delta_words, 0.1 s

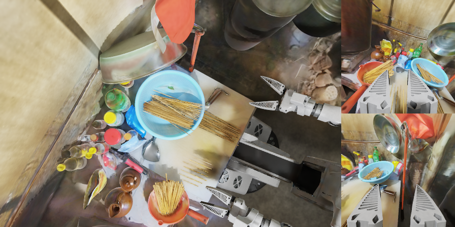R 396 1158 184, -84 39 38, 40 -2 92, 119. L 157 1138 -282, -86 36 36, 27 -28 92, 66. Camera 1379, 0 100 7, 100 0 0

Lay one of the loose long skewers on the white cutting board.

L left 22 down 3 away 33 tipnear 2 cw 2 tipright 1 close 42
